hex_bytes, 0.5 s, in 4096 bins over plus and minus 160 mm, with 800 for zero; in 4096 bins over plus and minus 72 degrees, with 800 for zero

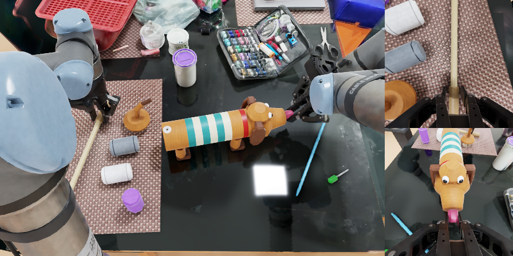R 232 778 457, -57 82 -10, -18 0 98, 20. L -275 837 491, -4 98 -17, -97 0 23, 34. Camera 854, -2 88 48, 100 2 0

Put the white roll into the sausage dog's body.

800800800800800800FFFA687636E88918BE5AE789
